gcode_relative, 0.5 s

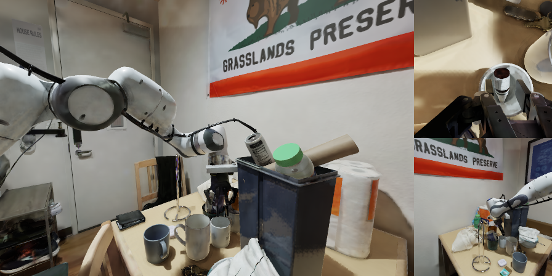R 672 -35 121, -20 -33 -92, -81 59 -3, 33. Camera 248 -463 481, 63 77 -12, 78 -63 0

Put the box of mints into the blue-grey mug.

G91 G1 X-15.4 Y22.1 Z31.8 A0.8 B-4.9 C4.5 S62.4
